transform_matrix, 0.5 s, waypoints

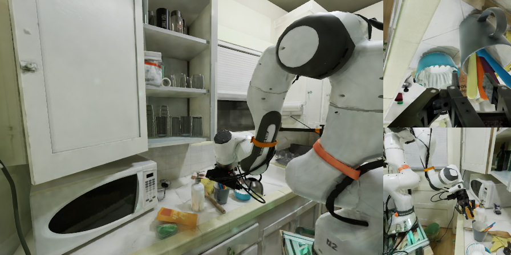R 330 -321 154, 3 -60 -80, 97 -17 16, 37. Camera 207 454 516, 39 -91 -9, -92 -39 -1
matrix: 0.235 0.972 0.026 0.330 0.779 -0.172 -0.603 -0.321 -0.581 0.162 -0.798 0.154; gripper: 0.037

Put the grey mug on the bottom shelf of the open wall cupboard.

matrix: 0.270 0.963 0.018 0.334 0.778 -0.207 -0.593 -0.364 -0.568 0.174 -0.805 0.087; gripper: 0.038
